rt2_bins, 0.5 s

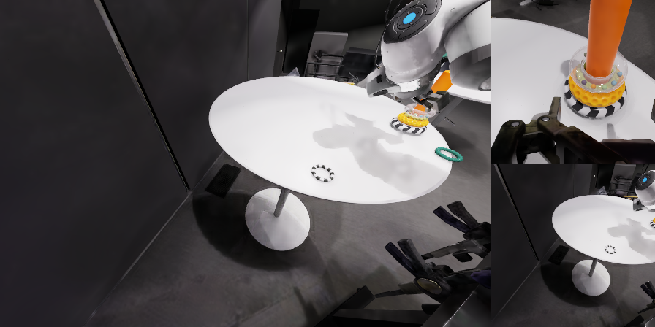R 553 -202 110, -2 -82 -58, -100 2 0, 88. Camera 353 496 329, 62 -30 -73, -43 -90 1

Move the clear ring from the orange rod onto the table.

0 130 102 111 128 128 111 0
